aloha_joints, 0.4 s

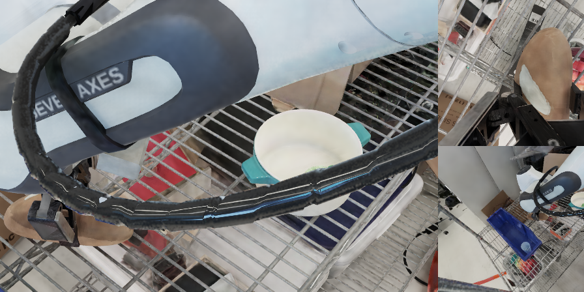R joints 9 69 -1 -60 1 129 -27, 756 113 25, 0 -1 -100, -58 81 0, 50. Camera 341 336 606, 46 -51 -72, -74 -67 0
[0.166, 1.202, -0.025, -1.052, 0.011, 2.243, -0.475, 0.57]

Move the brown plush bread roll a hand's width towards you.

[0.171, 1.195, -0.033, -1.071, 0.029, 2.261, -0.476, 0.12]
